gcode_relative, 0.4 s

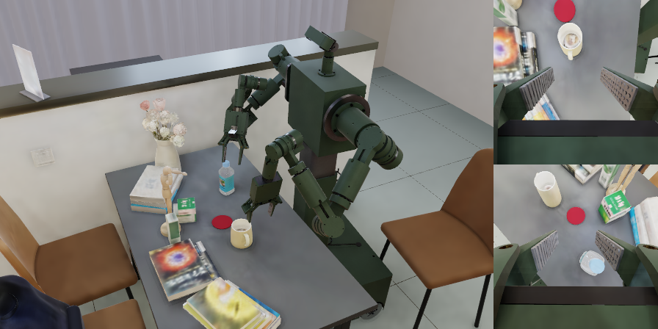R 378 -68 212, 28 40 -87, 80 -60 -2, 62. L 400 313 219, 2 -26 -97, -100 -7 0, 76. Camera 872 1471 1302, -28 -78 -56, -94 34 0

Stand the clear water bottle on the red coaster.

T1 G91 G1 X3.8 Y-62.6 Z9.0 A-0.2 B-1.4 C-6.8 S61.5
T2 G91 G1 X0.0 Y0.0 Z0.0 A0.0 B0.0 C0.0 S76.2
